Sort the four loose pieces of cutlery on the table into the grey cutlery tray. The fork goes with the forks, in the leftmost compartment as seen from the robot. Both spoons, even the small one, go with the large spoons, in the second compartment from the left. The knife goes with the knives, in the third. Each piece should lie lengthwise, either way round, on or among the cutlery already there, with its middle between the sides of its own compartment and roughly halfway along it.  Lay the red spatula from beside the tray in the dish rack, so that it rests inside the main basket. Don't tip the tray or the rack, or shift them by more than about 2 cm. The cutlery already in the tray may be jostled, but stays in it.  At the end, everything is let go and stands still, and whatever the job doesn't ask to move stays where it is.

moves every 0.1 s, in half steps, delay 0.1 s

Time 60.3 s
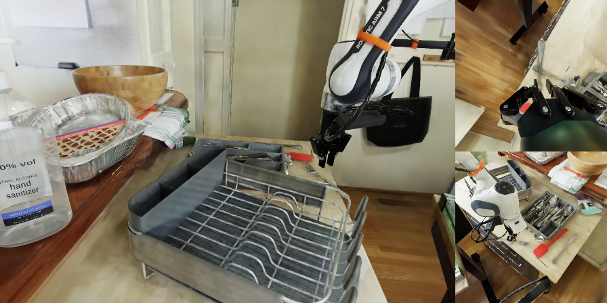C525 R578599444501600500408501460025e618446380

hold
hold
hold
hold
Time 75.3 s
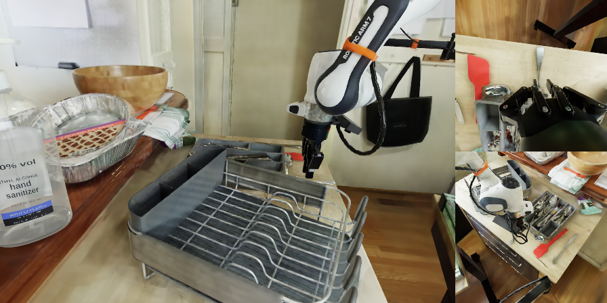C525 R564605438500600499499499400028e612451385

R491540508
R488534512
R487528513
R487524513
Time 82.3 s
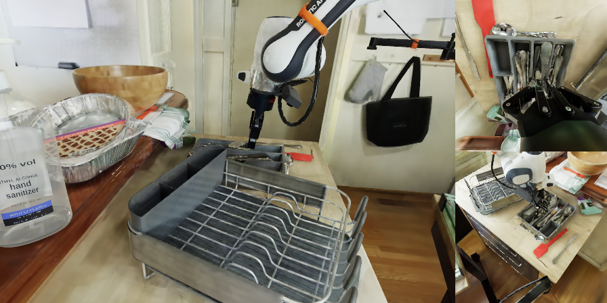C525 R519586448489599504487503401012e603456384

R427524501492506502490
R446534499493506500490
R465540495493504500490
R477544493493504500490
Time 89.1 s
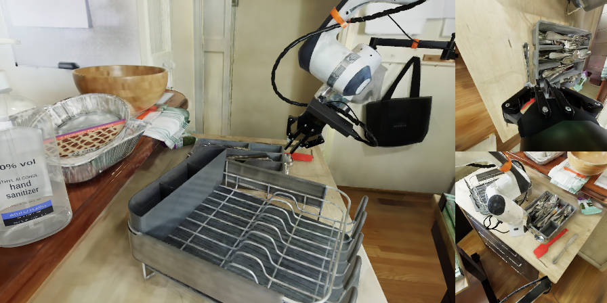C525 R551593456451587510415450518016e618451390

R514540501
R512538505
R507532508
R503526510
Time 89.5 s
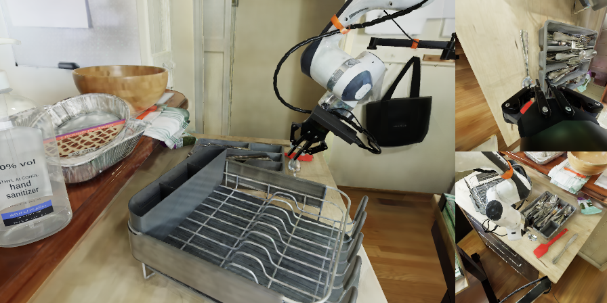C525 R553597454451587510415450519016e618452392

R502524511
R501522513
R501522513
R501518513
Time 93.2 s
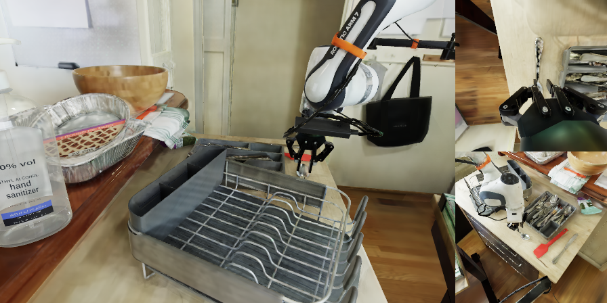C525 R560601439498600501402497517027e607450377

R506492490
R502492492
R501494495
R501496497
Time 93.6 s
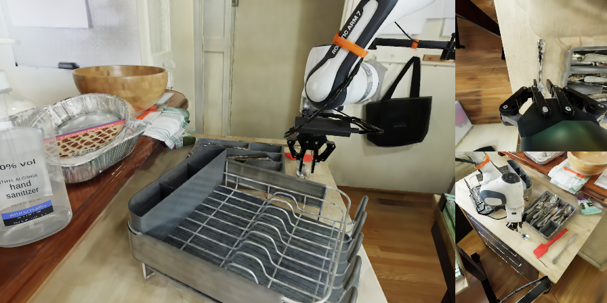C525 R561601438500600500402500519027e607450376

hold
hold
R503502498
R503502498
R503502498
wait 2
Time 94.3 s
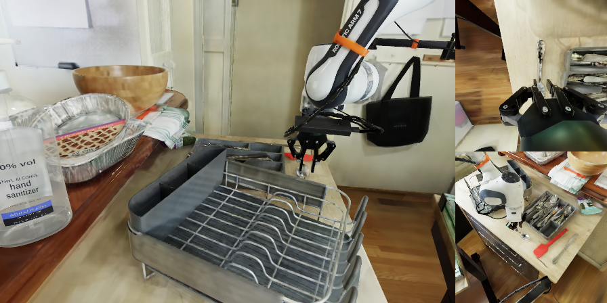C525 R561600438500600500402500519027e608449376

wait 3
R498518501
R498538501
R498550501
R496558505
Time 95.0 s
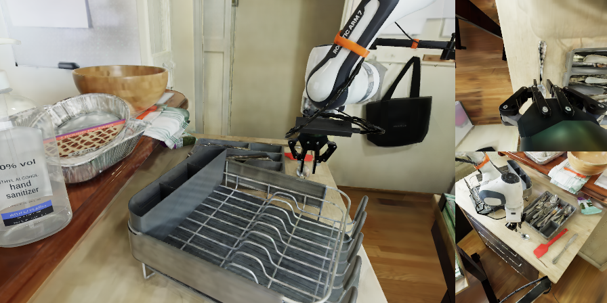C525 R562601437501600499402501519027e607450376

R495556508
R493550511
R491542512
R488536514
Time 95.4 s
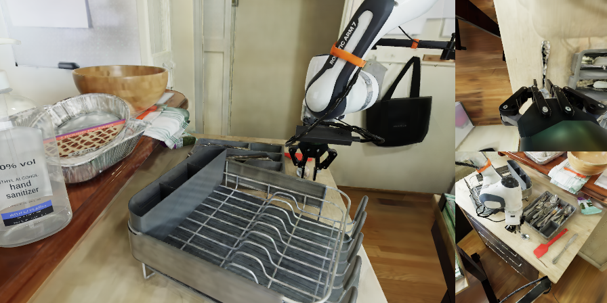C525 R563607436501600499402501520027e605452378

R485530514
R485526514
R485524514
R486524515
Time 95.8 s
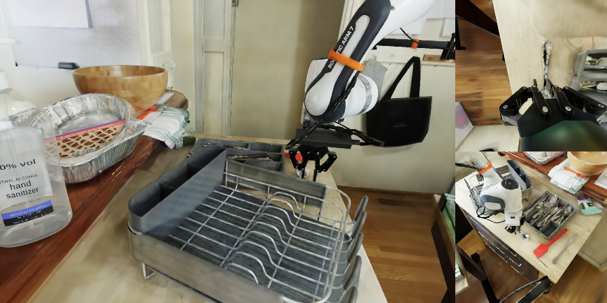C525 R563608436501600499402501520027e603453378

R486522515
R486522515
R488522514
R488524514
R491522512501498502472
R492516510501498502472
R494506506501500502475
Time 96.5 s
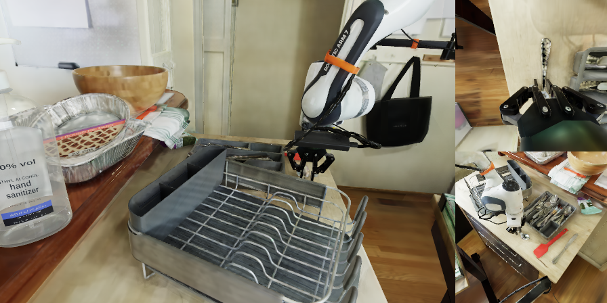C525 R562610437500600500402500519025e602454380

R497500502500500500484
R501494497500500500489
R502488496500500500489
R502478496500500500489
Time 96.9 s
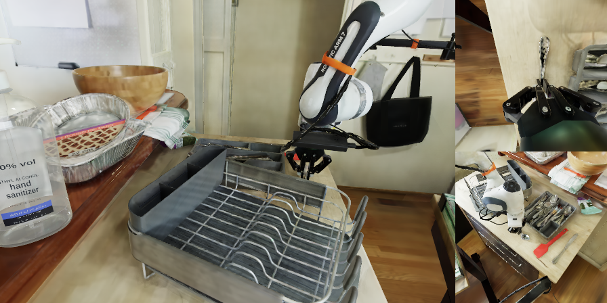C525 R561611438499600500402499519011e601455380

R502470496
R502436496500498500490
R506402494500496500490
R508386490500482500490
R509380481500470500490
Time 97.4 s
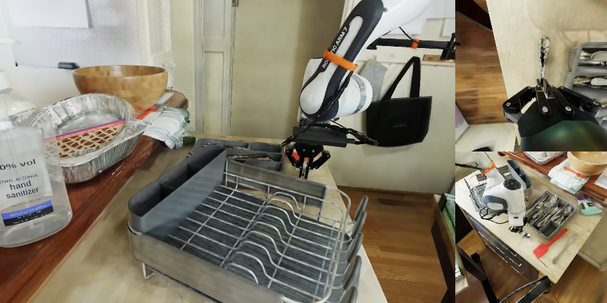C525 R560606441499600502401498516011e604453379

R516388472501460502490
R522398466501454502490
R526426466498466501490
R528450465497480499490
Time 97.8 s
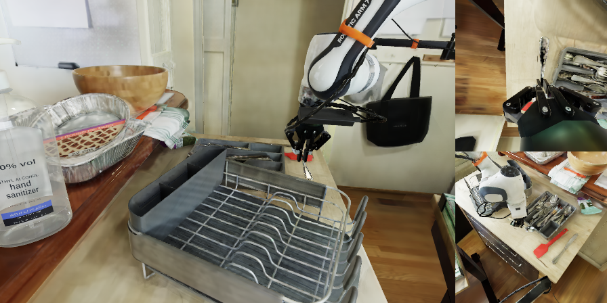C525 R558593442496600504400496498011e612447375

R527470468496490498490
R527480470495494496490
R524484474495496496490
R523482475495498496490
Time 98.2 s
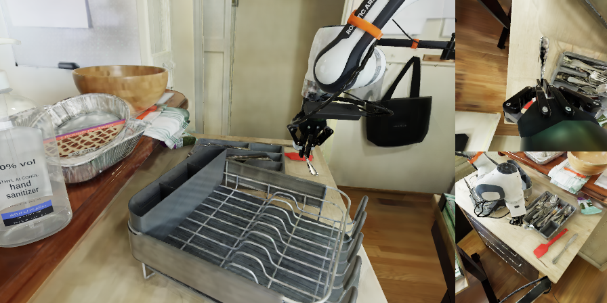C525 R559590441495600504400496492011e616445373

R517482481
R510482485
R504488491
R501494495
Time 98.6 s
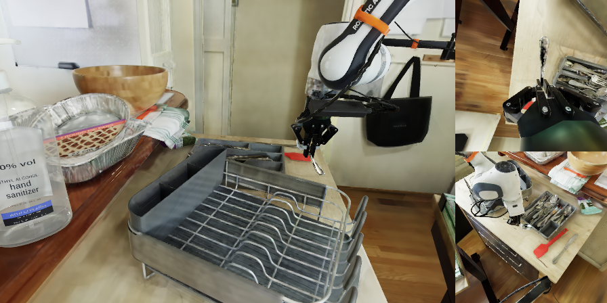C525 R561588438497600502401497490011e618443372

hold
R498504501
R498506504
R496504505
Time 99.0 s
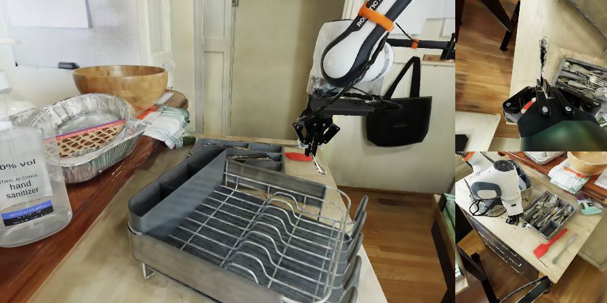C525 R562587437497600502400497491011e620443371

R497504506
R497504506
R497504506
R497504506
R497504506
R478502510503484501490
R460500514505468501490
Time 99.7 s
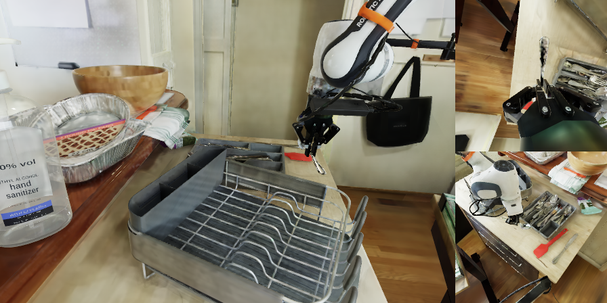C525 R562587437497600502400497491011e619443371

R442498516506454503490
R433500516508448505490
R431500517508446505490
R433502521507446508490
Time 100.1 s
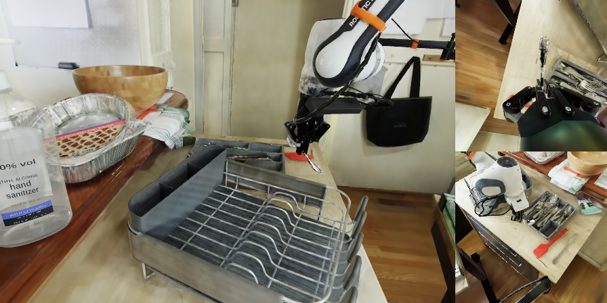C525 R555586438496600504404497472011e617444372

R434502522507444508490
R434500525507446508490
R431500524505446509490
R430500523506446510490
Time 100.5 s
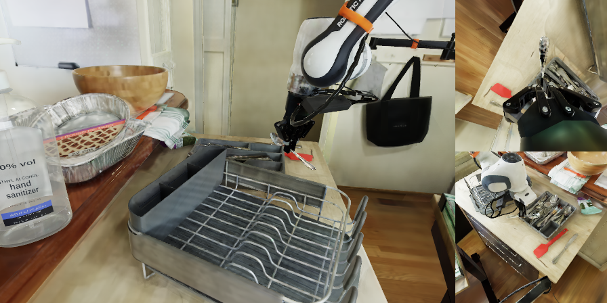C525 R546586440493600506415497448011e613446373

R430502523506446510490
R430504523506446510490
R419504524506446510490
R410506528506446510490
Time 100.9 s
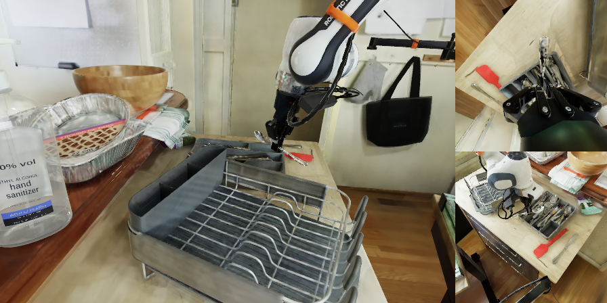C525 R537585442490599506432497427011e610448376

R399508529505448509490
R394510530503450510490
R410510525502460508490
R412512524500460507490
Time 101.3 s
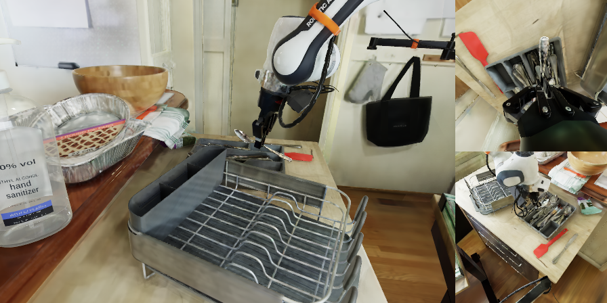C525 R524585446485599507452499412011e605453379

R409512523499458505490
R419508520499464505490
R417514521499462505490
R419520520501460506490
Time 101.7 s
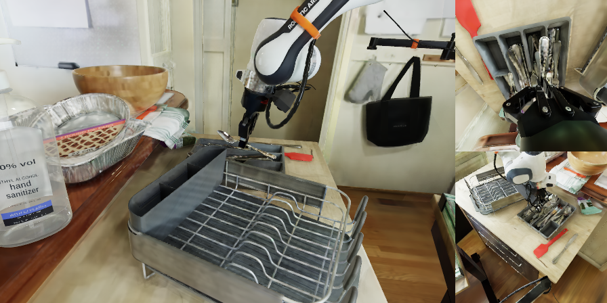C525 R513586448483598506468500405011e600458383

R437520516499466505490
R455532515498478504490
R472540512498486504490
R480542509498492504490
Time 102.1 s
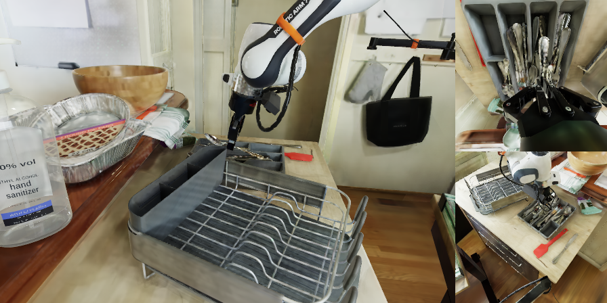C525 R505589450481598505480501402011e596463386

R482540506498492504490
R482532506499494505490
R483520507499494505490
R484516509500496507490
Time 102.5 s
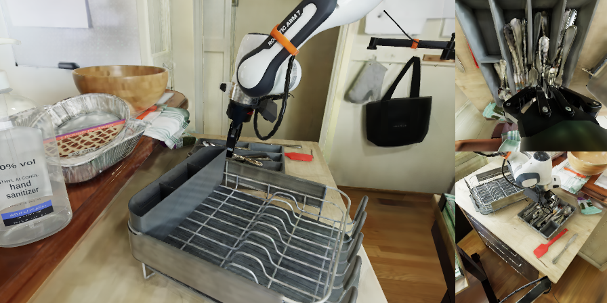C525 R504596450483598503482500402011e593467388

R484514509500496507490
R486516508500496507490
R487514505500496507490
R487512505501496509490
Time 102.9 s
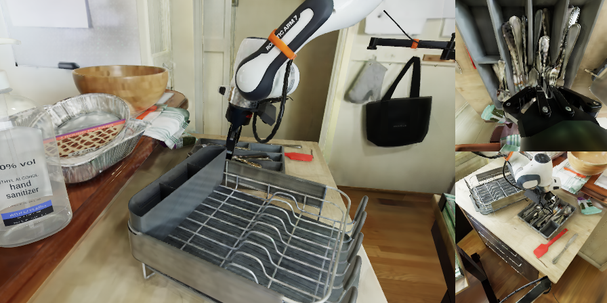C525 R504598450483599503482500402011e592469389

R487512505501496509490
R488508507501496509490
R490504506500496507490
R490502506500496507490
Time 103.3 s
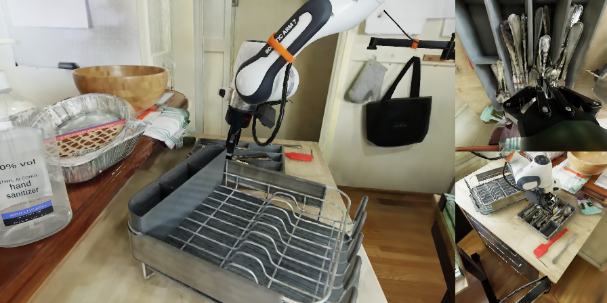C525 R503600450483598503482500402011e592470390

R490502506500496507490
R490502506500496507490
R490502506500496507490
R491502505500496507490
R492502502
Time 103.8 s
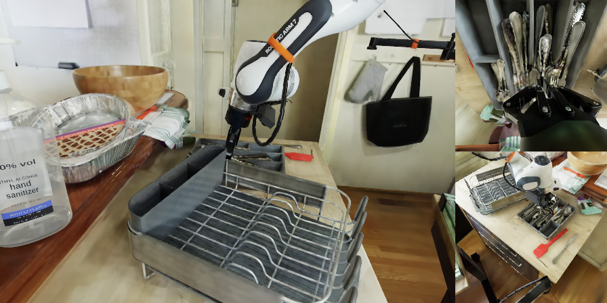C525 R503599451481598503483500401011e592470390

R494502501
R496504498
R496504498
R498504497
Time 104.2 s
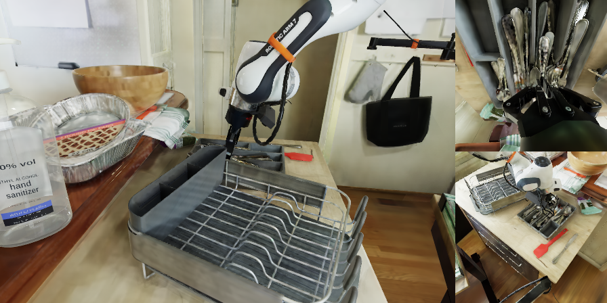C525 R502599451479598503484500401011e592470391

R498504497
R498504497
R498502497
R498502497
R498502497
R501502497
R501502497
R501504497499500498514
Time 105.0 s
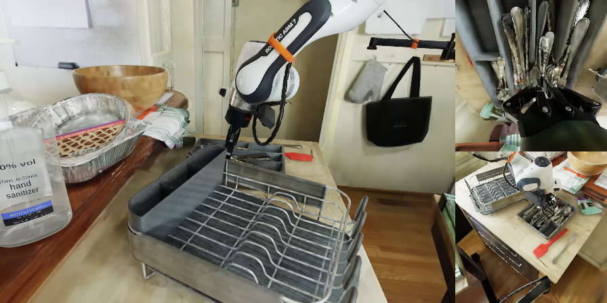C525 R502599451479598503484500401011e592470391

R501504497499500498510
R501502497499500498510
R501500497
R508466498
